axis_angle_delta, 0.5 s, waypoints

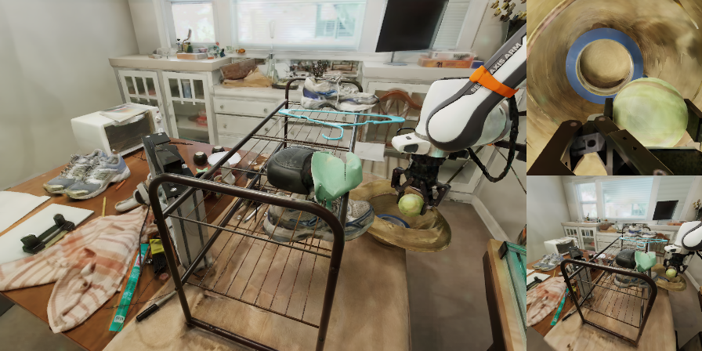R 329 -175 143, -2 7 -100, -92 38 5, 65. Camera 378 535 602, 46 -72 -52, -85 -53 -1

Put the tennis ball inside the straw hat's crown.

position: 3.6 -1.9 -5.6; rotation: -0.89 -0.23 0.40 4.2; gripper: 2.6
